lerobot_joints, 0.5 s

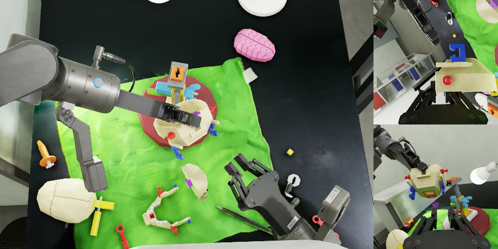R joints 9 59 -87 -108 34 -58 -23, 261 -68 175, 75 64 16, 65 -68 -34, 19. L joints -86 57 102 -111 49 -43 2, 319 6 244, -9 -82 -57, 43 48 -76, 13. Camera 105 19 891, 30 -1 -95, -3 -100 0
{"right_j1.pos": 8.7, "right_j2.pos": 59.2, "right_j3.pos": -87.2, "right_j4.pos": -108.3, "right_j5.pos": 33.5, "right_j6.pos": -58.3, "right_j7.pos": -22.7, "right_grip.pos": 26, "left_j1.pos": -85.5, "left_j2.pos": 56.7, "left_j3.pos": 101.9, "left_j4.pos": -110.8, "left_j5.pos": 48.9, "left_j6.pos": -43.2, "left_j7.pos": 2.3, "left_grip.pos": 18}

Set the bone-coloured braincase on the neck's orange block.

{"right_j1.pos": 8.2, "right_j2.pos": 59.3, "right_j3.pos": -86.5, "right_j4.pos": -108.4, "right_j5.pos": 33.6, "right_j6.pos": -58.1, "right_j7.pos": -22.2, "right_grip.pos": 27, "left_j1.pos": -84.3, "left_j2.pos": 55.4, "left_j3.pos": 95.5, "left_j4.pos": -108.3, "left_j5.pos": 76.6, "left_j6.pos": -46.2, "left_j7.pos": 18.9, "left_grip.pos": 0}
